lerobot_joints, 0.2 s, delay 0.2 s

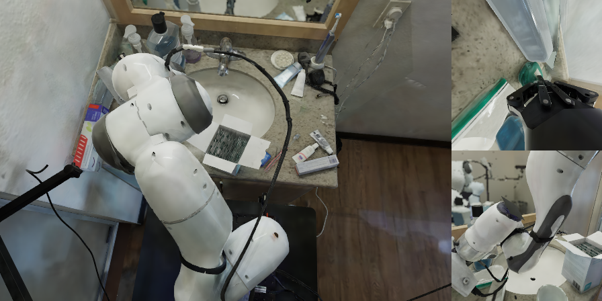R joints 40 48 -19 -102 -52 205 139, 636 434 44, 53 48 -70, 53 46 72, 0. Camera 43 26 909, 33 1 -94, 8 -100 1
{"j1.pos": 40.4, "j2.pos": 48.4, "j3.pos": -19.2, "j4.pos": -102.3, "j5.pos": -52.5, "j6.pos": 205.2, "j7.pos": 138.7, "grip.pos": 0}

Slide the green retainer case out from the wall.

{"j1.pos": 36.8, "j2.pos": 42.9, "j3.pos": -14.5, "j4.pos": -109.2, "j5.pos": -60.6, "j6.pos": 202.4, "j7.pos": 138.2, "grip.pos": 0}
